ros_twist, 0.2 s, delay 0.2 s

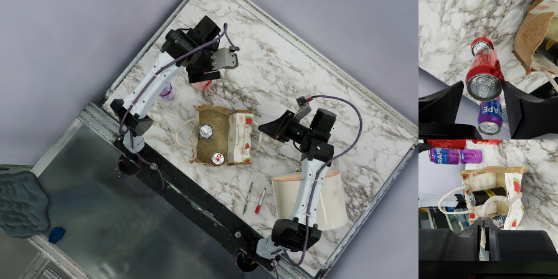R 363 -21 208, -3 86 -50, 28 -48 -83, 8. L 375 265 244, 23 -24 -94, -73 -68 -1, 65. Camera 155 47 1204, 6 5 -100, 62 -78 0

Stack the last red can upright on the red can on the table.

right_twist: {linear: {x: 0.000, y: 0.000, z: 0.000}, angular: {x: 0.00, y: 0.00, z: 0.00}}
right_gripper: {position: 0.000}
left_twist: {linear: {x: 0.013, y: -0.001, z: -0.022}, angular: {x: 0.01, y: 0.09, z: -0.02}}
left_gripper: {position: 0.050}
